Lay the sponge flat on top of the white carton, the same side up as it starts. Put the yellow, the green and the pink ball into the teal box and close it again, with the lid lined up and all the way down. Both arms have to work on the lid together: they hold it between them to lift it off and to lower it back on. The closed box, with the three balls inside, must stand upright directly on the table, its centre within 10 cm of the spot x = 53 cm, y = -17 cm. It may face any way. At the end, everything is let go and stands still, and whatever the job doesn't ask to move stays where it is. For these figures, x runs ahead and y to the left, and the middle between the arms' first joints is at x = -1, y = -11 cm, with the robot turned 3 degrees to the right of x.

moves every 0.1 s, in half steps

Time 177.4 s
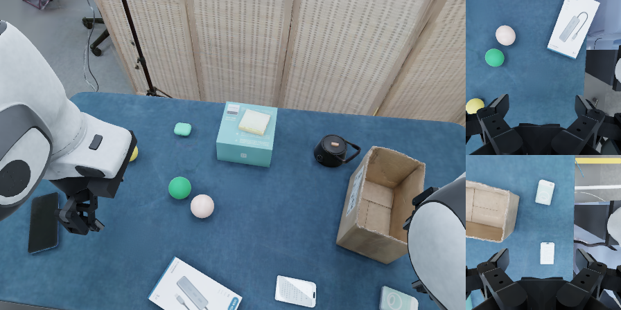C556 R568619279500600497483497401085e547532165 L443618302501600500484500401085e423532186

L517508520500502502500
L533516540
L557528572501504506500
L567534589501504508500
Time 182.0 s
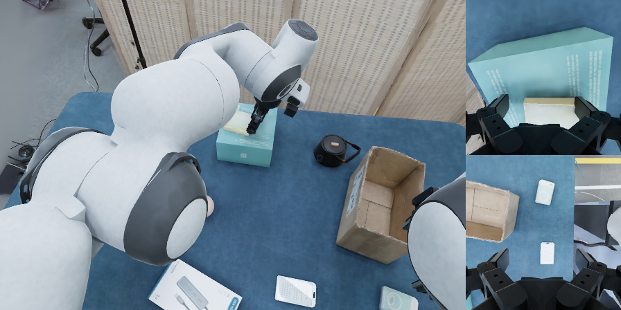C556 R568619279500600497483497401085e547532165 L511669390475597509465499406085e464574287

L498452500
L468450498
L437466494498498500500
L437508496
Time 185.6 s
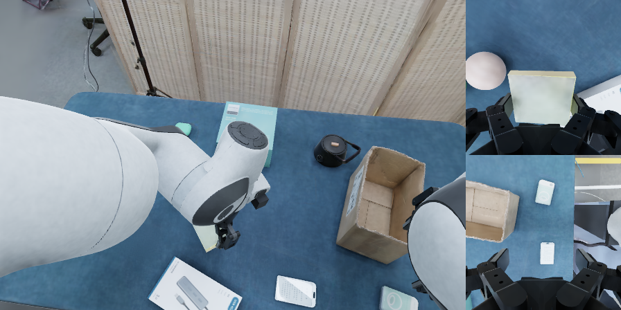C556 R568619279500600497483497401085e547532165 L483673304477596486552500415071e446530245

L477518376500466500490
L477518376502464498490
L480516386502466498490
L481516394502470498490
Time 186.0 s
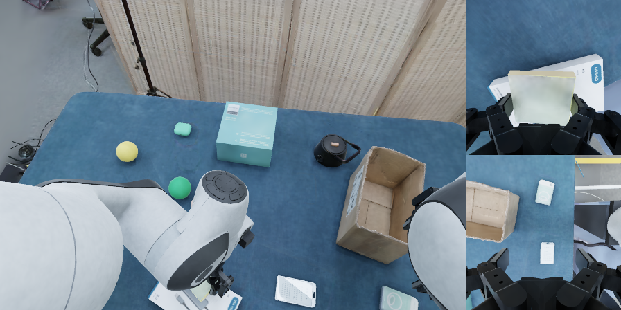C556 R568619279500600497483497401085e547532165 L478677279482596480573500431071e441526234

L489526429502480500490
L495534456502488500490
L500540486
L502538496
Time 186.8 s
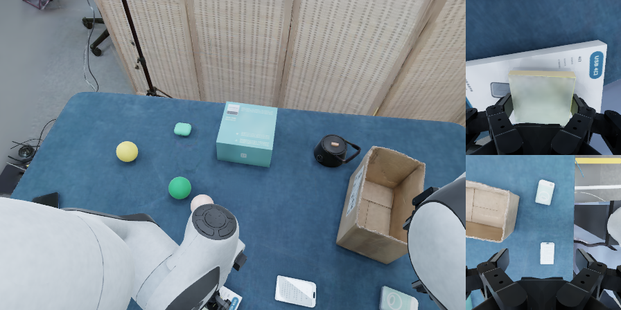C556 R568619279500600497483497401085e547532165 L477685271484597479578500437071e444527236

hold
hold
R493512525500500502460 L500496500500500500514
R486522550501500506460 L500494500500500500514
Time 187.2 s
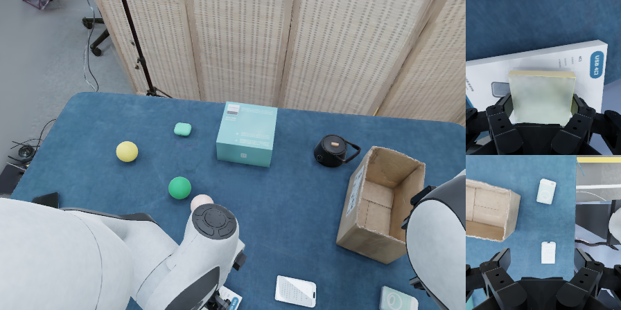C556 R567620282499600498483498401076e548531169 L477685271484597480578500437074e443527235

R476540586501500510460 L500474500500500500514
R472548604501500510460 L500458500500500500507
R468550615503500512460 L500448536501510494500
R466550617503500512460 L501452570503518488500
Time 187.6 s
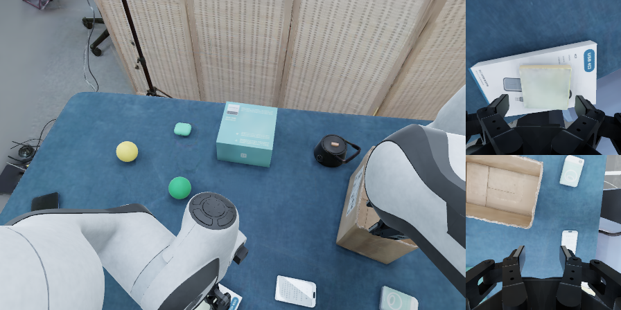C556 R561630303491600499483498401040e552525192 L477676276485597482575499433085e439525229

R468550617503500512460 L497474611504524483500
R468552615501500512464 L497490625506528483500
R468552617501500512473 L502500631506530481500
R468550617503500512483 L502500631506530481500
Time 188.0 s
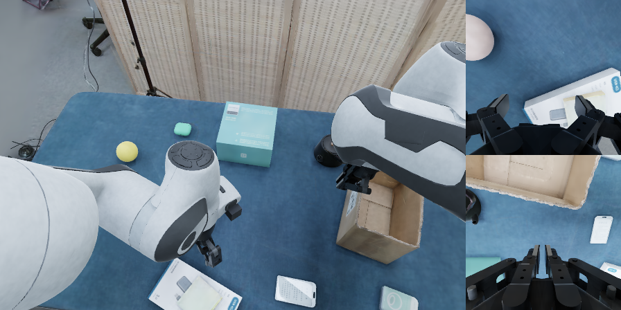C556 R554641326483599501483498401005e554527219 L476673302495599489559494419085e439527238

R468548617504500514491 L504494630506530481500
R466550615502500514500 L504494629506530481500
R468552619501500512500 L506496628506530479500
R466552619503498512500 L504496630506530479500
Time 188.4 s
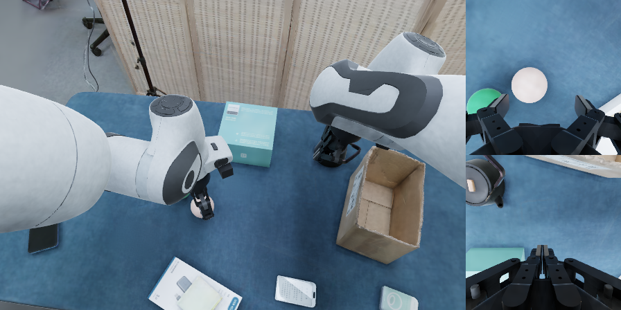C556 R548652350475597503483499401001e555537243 L476671329507600494538492408085e441531251

R466550617504498514499 L504496630506530479500
R468550617504500514499 L504496630506530479500
R471548610501500512499 L506496630506530479500
R471546606501500512499 L504496629506530481500
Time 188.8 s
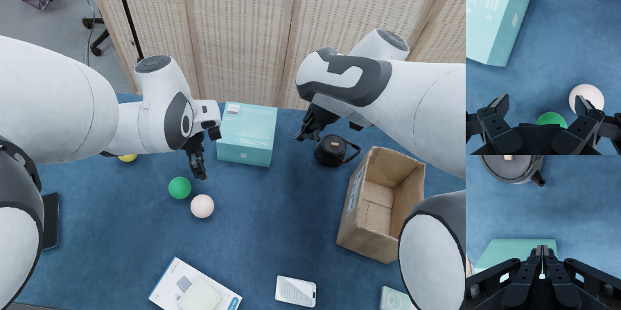C556 R541663373467594505484500401001e556553261 L476669356519598496515493401085e441540266

R476534582501500510499 L506496630506530479500
R485524562501500506499 L506494632506530479500
R493508527 L505496626506528479500
R497500508 L507496620506526481500
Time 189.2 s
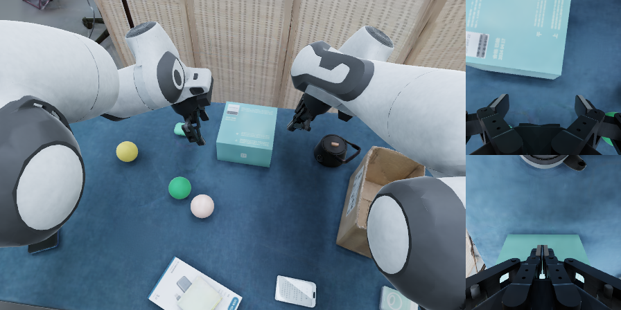C556 R538667383463593506484500401001e557564269 L477668382532595495493498400085e437552281

L507498590504522485500
L504498568501516490500
L504500532500508496500
L503502512
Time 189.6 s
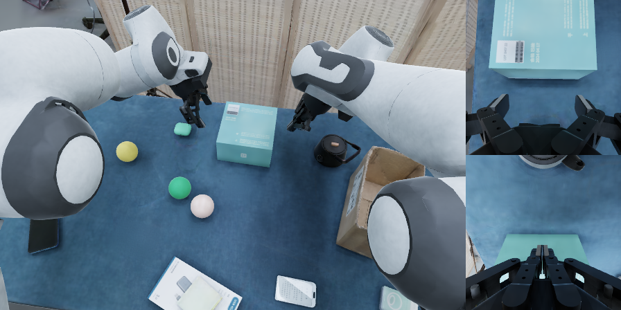C556 R538667383463593506484500401001e557563269 L477667394537593493484499401085e436563289

L502506498
L502504498
hold
hold
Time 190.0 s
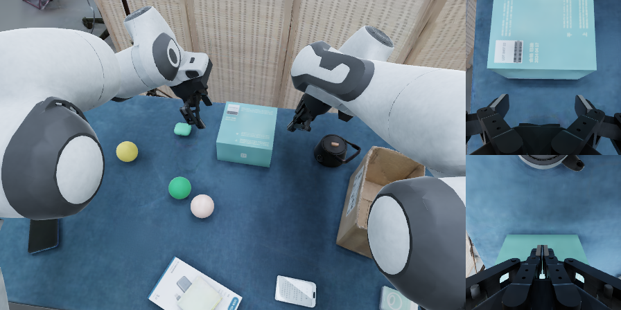C556 R538667383464593506484500401001e557563269 L477667394537593493484499401085e436563289

hold
hold
hold
R496512500 L504512500500500500460
R492524501 L506524499500500500460
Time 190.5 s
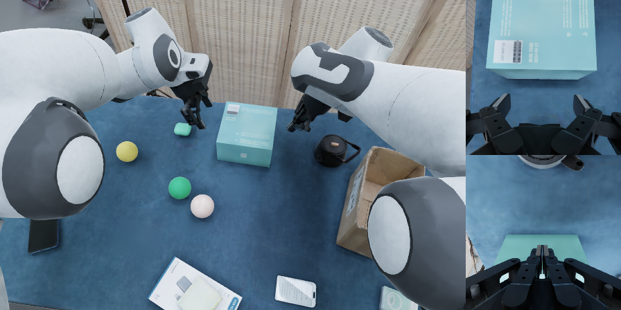C556 R538668383463593506484500401001e557564270 L477668393537593493484499401076e436563289

R486542504 L510540501500500500460
R487548506 L512546503502500500460
R487544506 L512540503502500498460
R489536507 L512534501500500498460
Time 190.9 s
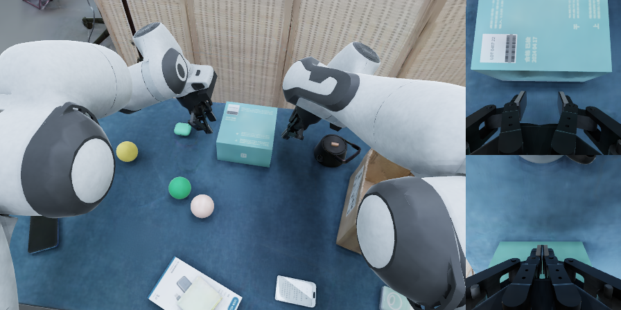C556 R535678383464593506483500401001e556568272 L480677393537593494484500401037e437567291

R489524505 L510522499500500498460
R487518506 L512516503500500500468
R485510506 L516510502500500500478
R485508506 L514508500500500500488
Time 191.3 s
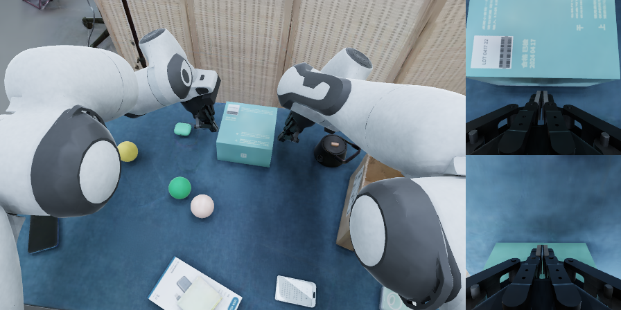C556 R533681383464593506484500401001e555570273 L482680393537593493483500401002e438568292

R485506506 L514506500
R483504506 L516502498
R481500506 L520500498
R481498506 L518500498
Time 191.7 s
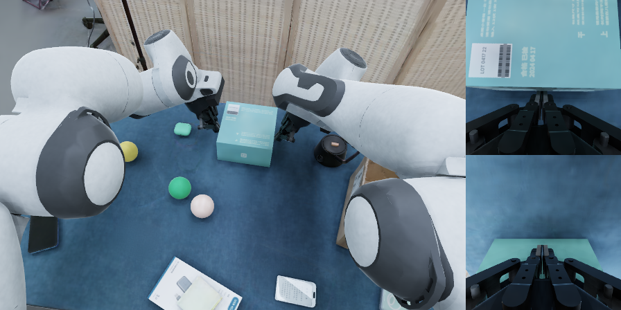C556 R531681384464593506484500401001e554571273 L484681393536593494484500401001e439569292

R478498505 L520498496
R474498505 L524498495
R476472503 L524472495
R476446503 L524446495
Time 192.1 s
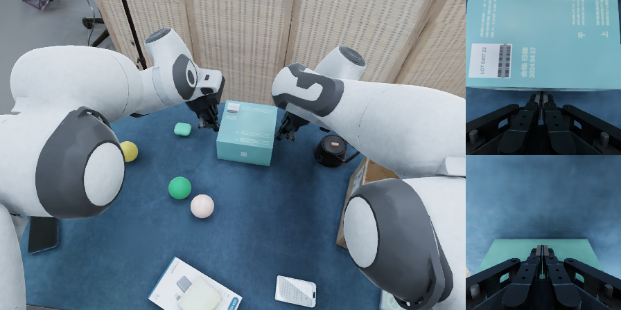C556 R531678385465593506483500401001e554570273 L484678393535593495484500401001e439567291

R476420501 L523420491
R476416499 L523416489
R476420499 L523422491
R476422499 L523422491
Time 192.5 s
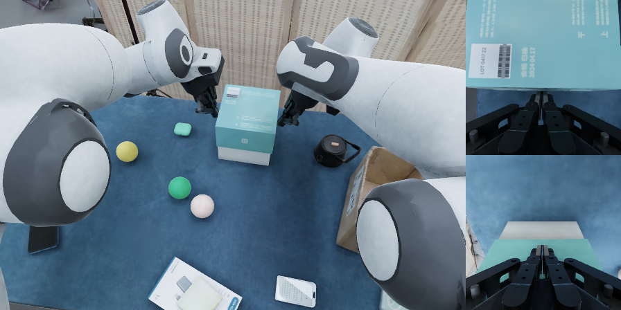C556 R531662385465593506483500401001e554562269 L484661393535593495484501401001e439560287

R474426499 L523426493
R474432501 L523432493
R476464501 L523464493
R476490501 L523490493
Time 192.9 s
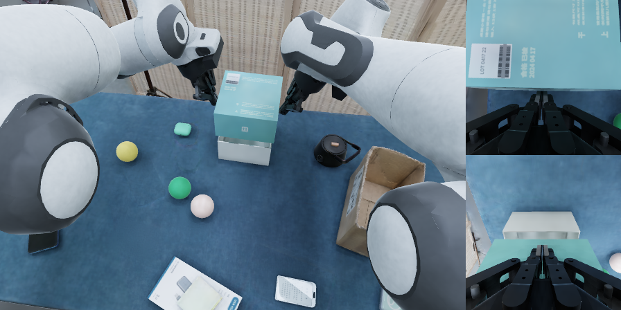C556 R531651384465594506483500401001e554558266 L484650393535593494484500401001e438556284

R476504501 L523504493
R474500505 L524500495
R474496505 L524496497
R474496503 L524496495
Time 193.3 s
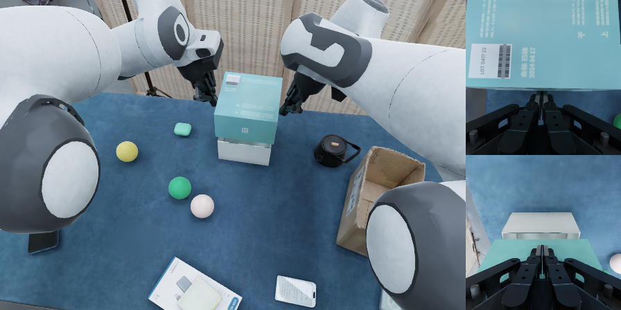C556 R531652384465594506483500401001e553558266 L484651393535593494484500401001e438555284

R474498503 L524498495
R476498503 L524498495
R458496487 L505496477
R440496471500496504499 L485496460498498496499
R413494450500494504499 L460496434499496494499
R404494439500494504499 L450494423499494494499
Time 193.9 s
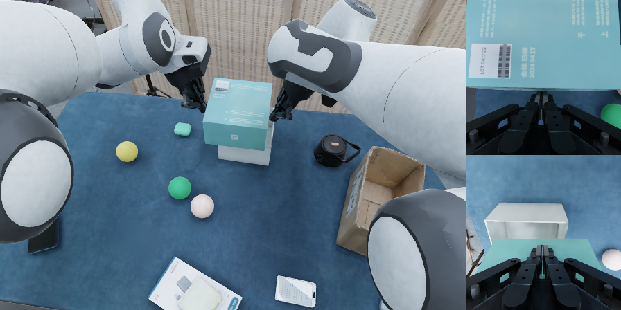C556 R522651377465594504486500401001e551553262 L475651384535593494486499401001e435549278

R401496433500494504499 L445498414500492496499
R401496433500494504499 L445496416500494496499
R401494433500494504499 L445496416502494496499
R401494431500494504499 L445496416499494494499
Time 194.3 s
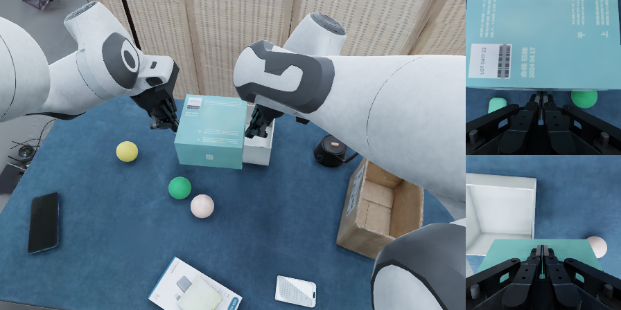C556 R505651363465594502492499400001e547546254 L458651368536593496492499400001e430537264

R401496431500494504499 L445496416500494496499
R401496433500494504499 L446494418500494496499
R401494433500494504499 L446494420502494496499
R401494431500494504499 L446496418500494496499
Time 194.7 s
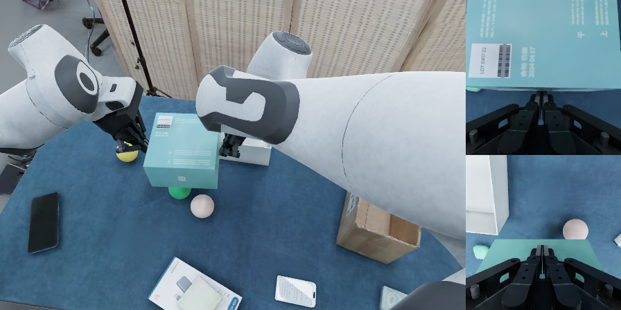C556 R489651349465593501497499400001e542540247 L442650351536593499497500400001e428530250

R401492431500494504499 L446496418500494496499
R401494433500494504499 L446496420500494496499
R401494433500494504499 L446494420500494496499
R401494431500494504499 L446496420500494496499
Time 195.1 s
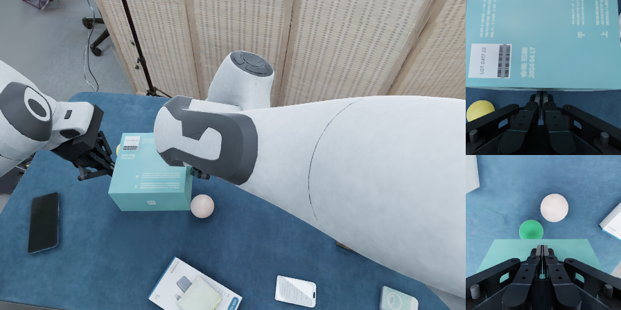C556 R472650335464593499502500400001e539537241 L425650334536593501503500400001e426526237

R401494431500494504499 L444496422500494496499
R401492429498494504499 L444496420500496496499
R401498431498494502499 L446500422500496496499
R403504433500494502499 L446506422498494496499
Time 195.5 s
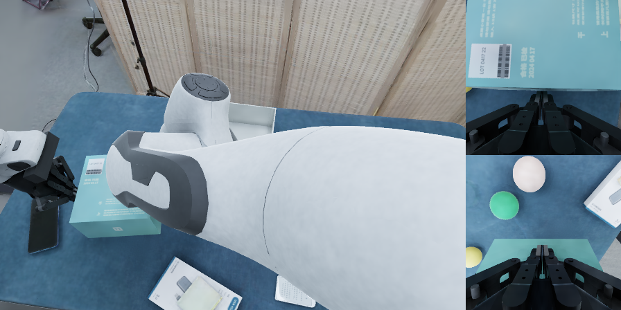C556 R456650321465593497507499400001e535536238 L409650318536593503508500400001e425525227

R421534449 L467536442498496496499
R439562463500498504499 L483562462
R464586488 L509586489
R474588499 L518592500
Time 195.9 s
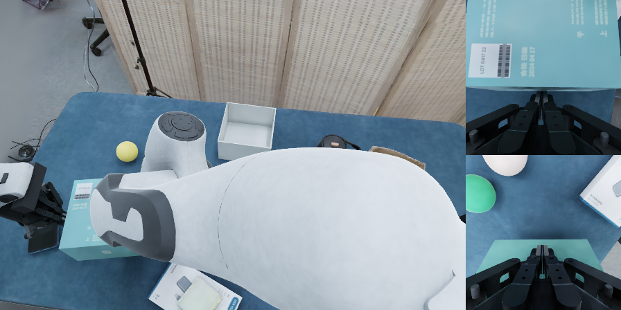C556 R449665315465594496509499400001e530540242 L402664311536593503509499400001e423526232

R478572503 L523578505
R476560501 L521568504
R474540501 L519546504
R476528501 L521534504
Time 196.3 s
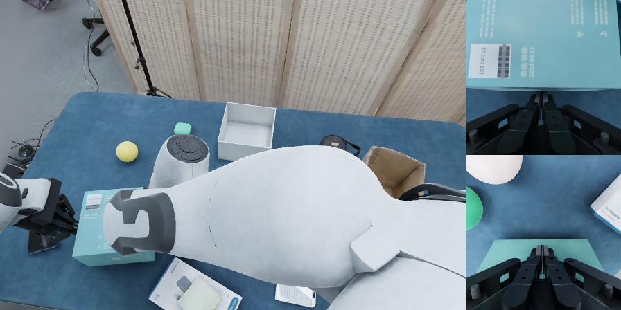C556 R449678315465594496509499400001e527546249 L402677311536593503509500400001e419529244

R478520501 L523524505
R478518501 L523524503
R484512502 L515516504
R488502503 L506506503
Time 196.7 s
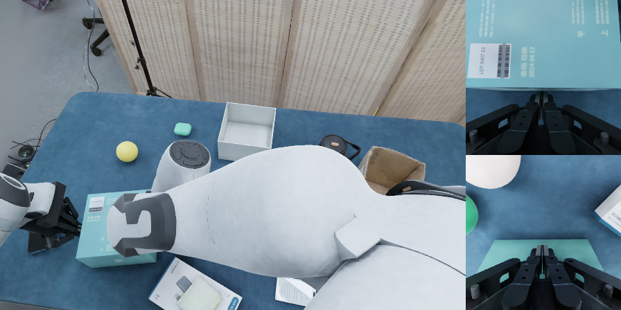C556 R449681315465593496509500400001e527548251 L402681311536593503509500400001e418530248

R498498504 L498498504
R508500503 L488500499
R510500503 L488502501
R506502501 L492502501
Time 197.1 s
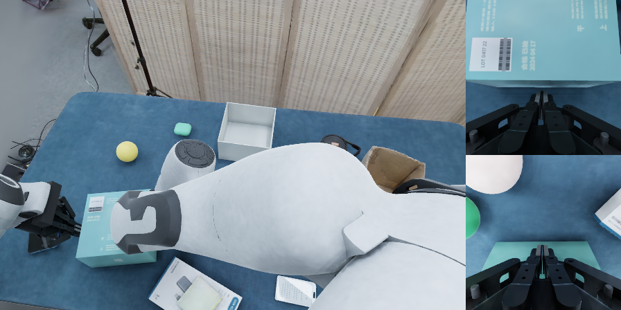C556 R450681315464593496509500400001e528548252 L400681311537593503509499400001e418531249

hold
hold
hold
hold
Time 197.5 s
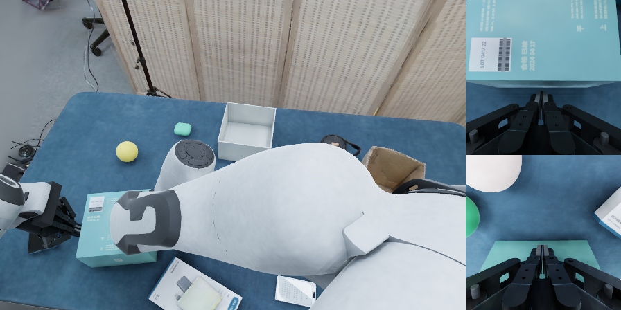C556 R450681315463593496509500400001e528547251 L400681311537593503509499400001e418530248

R515480504500500500540 L490476501500500498540
R527460507500500500540 L480454500500500498540
R557454521500496484540 L483424508501498506540
R575464535502494468540 L496414517498496514540
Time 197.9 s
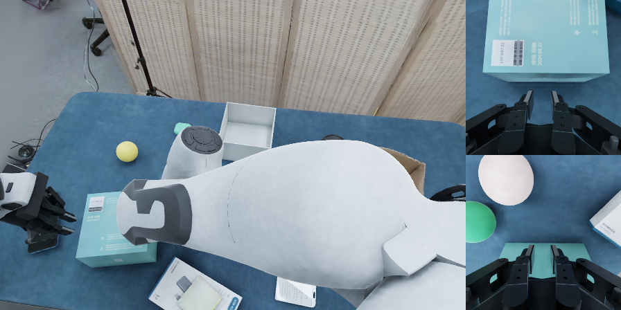C556 R458674319470595497511500401026e530544247 L397670313535594503510500400028e419528243

R585478550505494457540 L524438562496498519540
R583482552507494457540 L532466599496498517540
R572486542504496463540 L535492623498496514540
R552488532503496473537 L531498621498496514534
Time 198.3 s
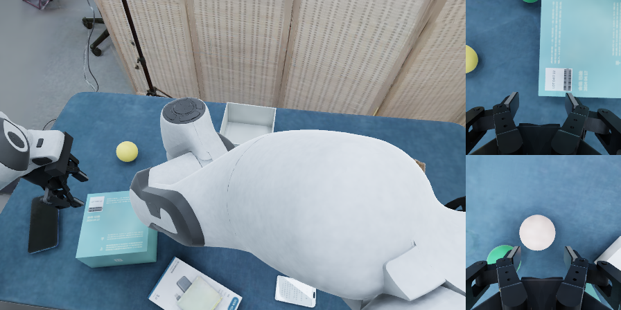C556 R474670328496600499515500401060e528543245 L404663333524597502512500401065e422529245

R520496514501498488529 L530492615498498514525
R509502505502500496520 L530490617496498517515
R502502500500500498512 L533494619496496517506
L531496619498496514500
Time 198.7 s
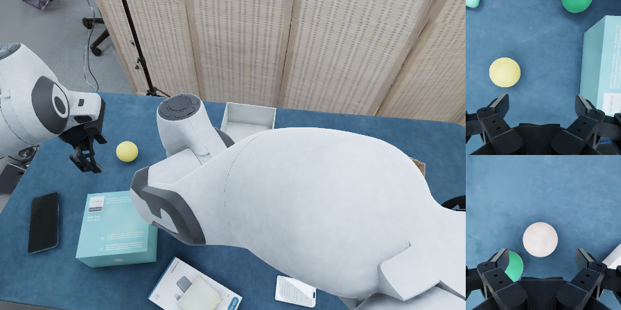C556 R476670329500600500516500401085e527543245 L412662357513599502513500401085e424535260

L527512609498498514500
L524528600496498517500
L513544561496496517500
L503548528498496514500
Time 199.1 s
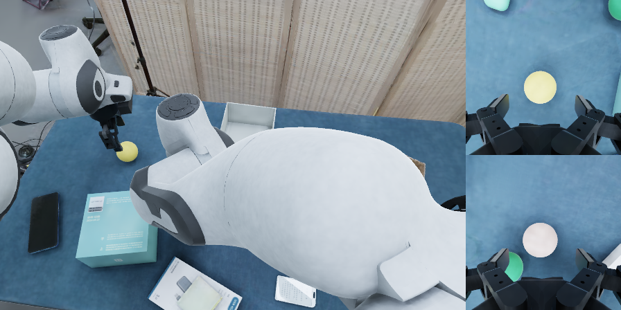C556 R476670329500600500516500401085e527543245 L417669374502600499515499401085e427544273

L492526501501498506500
L494504503
L498492500
L500496498
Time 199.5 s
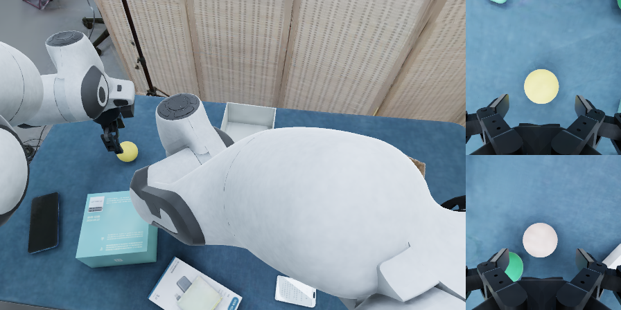C556 R476670329500600500516500401085e527543245 L416671375500600500516500401085e428545275

L502500498
hold
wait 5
R498526502 L498524502
R499554506 L498548504
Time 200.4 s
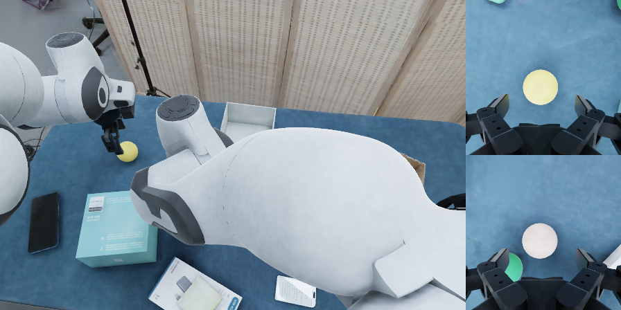C556 R476673329501600499516499401085e527544246 L416673374500600500516500401085e428546276

R499574506 L499570506
R499570506 L499570506
R498552502 L499554506
R498544502 L498544504
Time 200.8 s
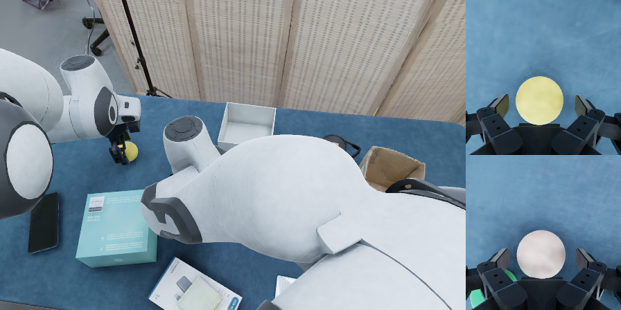C556 R476687330501600499516499401085e523550252 L416686375500600500516500401085e427552281

R498526502 L500524504
R498506502 L500508504
R498492500 L500496502
R502494498
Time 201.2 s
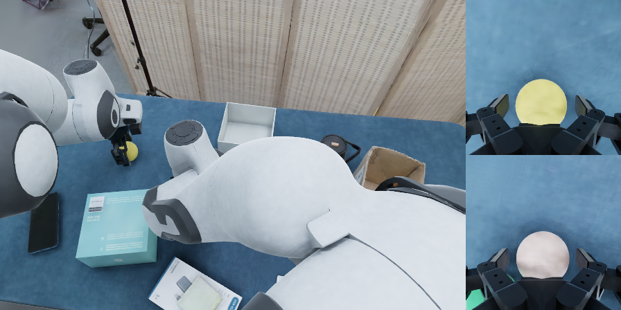C556 R476689330501600500516500401085e523552253 L416688375500600500516500401085e427554283

hold
hold
hold
hold
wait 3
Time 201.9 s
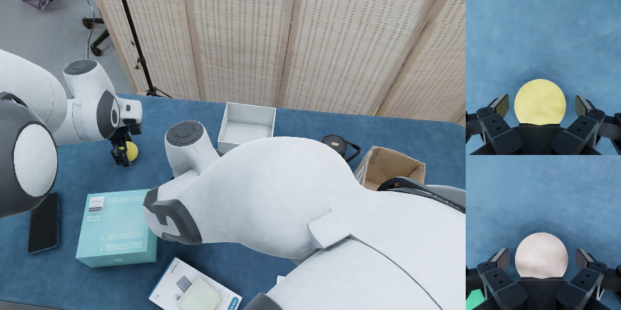C556 R476689330501600500516500401085e523552253 L416688375500600500516500401085e427554283

R498500500500500502460 L498500500498500500460
R498500500500500502460 L498500500500500500460
R500498500500500500460 L498498502500500500460
R500498500500500500460 L500500500500500502460
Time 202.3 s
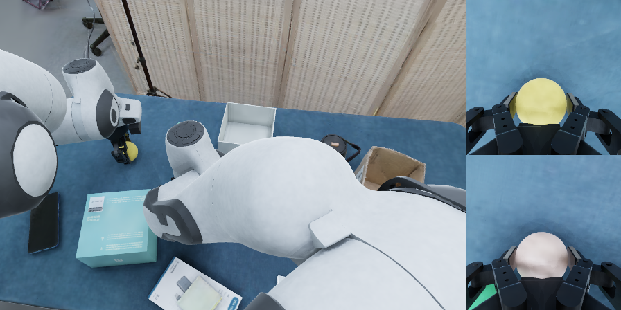C556 R476688330500600500516500401058e523551253 L415688375500600500516500401057e427553282

R504474498500500500460 L508476501500500500460
R509454495500500500460 L514450502500500500460
R543442477500500500460 L555436507501498494460
R572448461498500500460 L592444511503494490460
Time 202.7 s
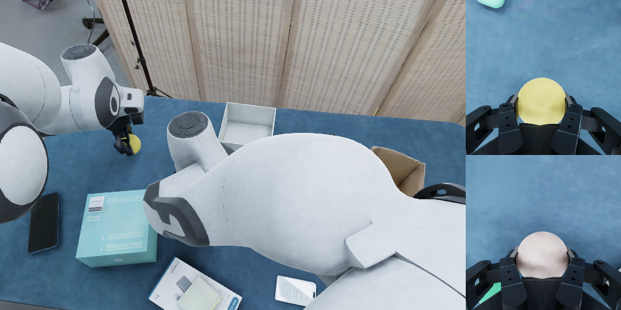C556 R481679327500600500516500401051e527545247 L423678377503600501517500401050e429549279

R596462448498500500460 L621464516502492486460
R597464450 L617468518502494486490
R596464448 L613462520504494485490
R598464448 L615460520504492485490
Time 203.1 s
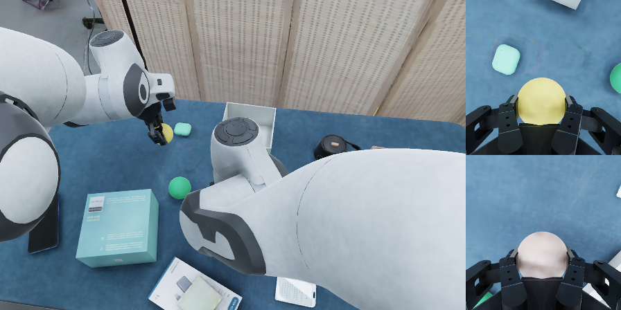C556 R502672316501600499516499401051e538534235 L448671381513599504521501402050e434548277

R599462450 L619462518502492486490
R597464450 L617464520502494486490
R591466453 L616464522504494485490
R585468455 L618466522504494485490
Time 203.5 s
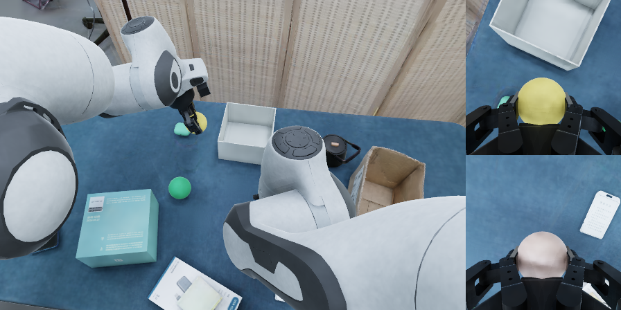C556 R522664306500600499516499401051e546528221 L474663384524597508526501403050e439548277

R562474466 L618466522504494485490
R545482474 L618464524504492483490
R519494490 L618464524504492485490
R506500499 L618466522502494486490
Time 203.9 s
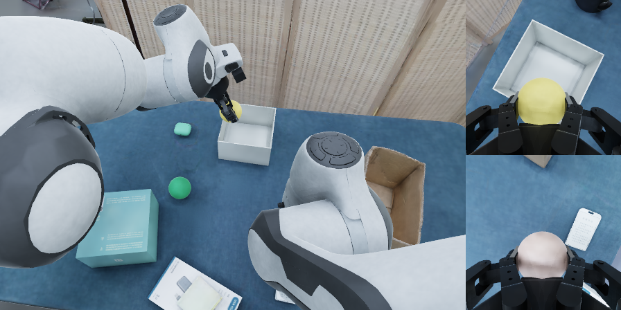C556 R530661302500600499516499401051e550526213 L499655389534593512531501405050e444551278

L616484522502494486490
L608500523504492483490
L564530516504492485490
L531546508505496487490
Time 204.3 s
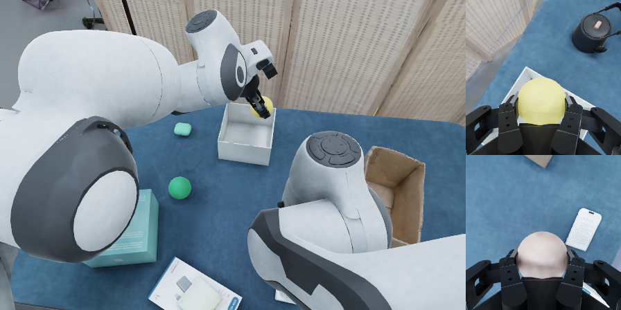C556 R530661302500600499516499401051e550526214 L518657392542589516535500406050e450556281

L500530504501498494490
L498506504
L504490500
L502494498
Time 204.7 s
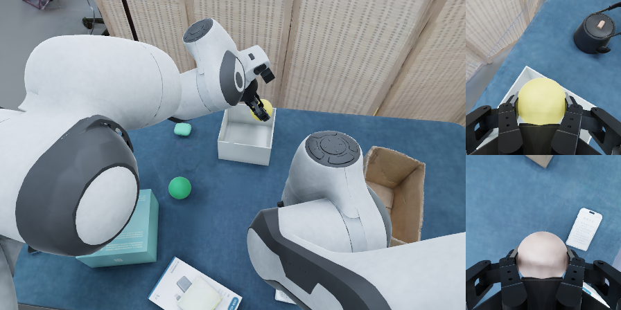C556 R529661302500600499516499401051e550526214 L518659392544588516536499407050e449558283

hold
hold
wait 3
L500526502
L500554502
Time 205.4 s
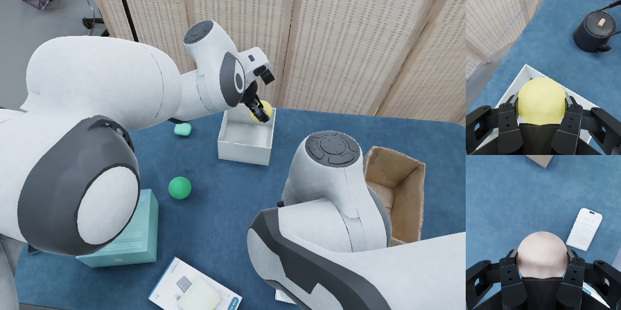C556 R529661302500600499516499401051e550526214 L517662392544589516536499407050e449559284

L502584504
L504588503
L504574503
L502564504
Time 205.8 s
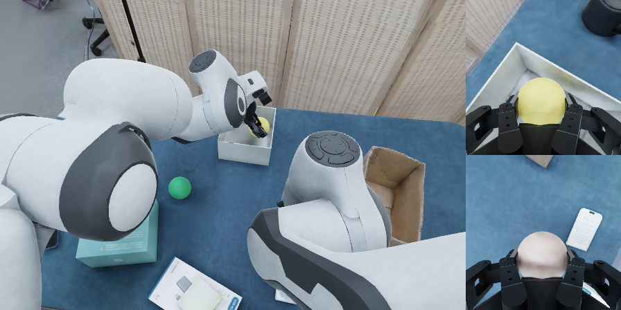C556 R529661302500600499516499401051e550526214 L517679392543589516536499407050e451567289

L502550504
L502542502
L502520502
L502504502
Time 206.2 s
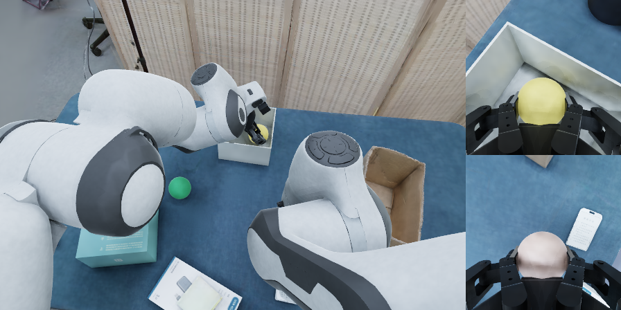C556 R529661302500600499516499401051e550526214 L517687392543589516536500407050e451572291

L502496502
hold
hold
hold
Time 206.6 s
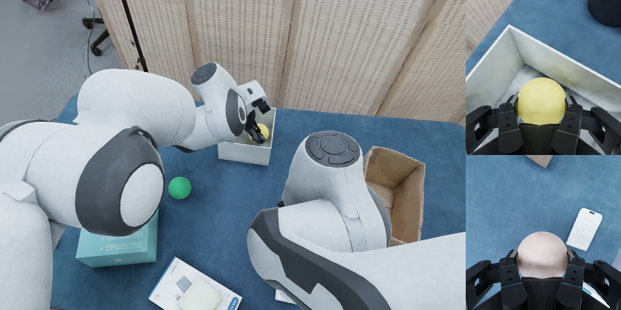C556 R529661302500600499516499401051e550526214 L517686392544588516536499407050e451572291

hold
hold
hold
L500496500500500500523
L500494500500500500523
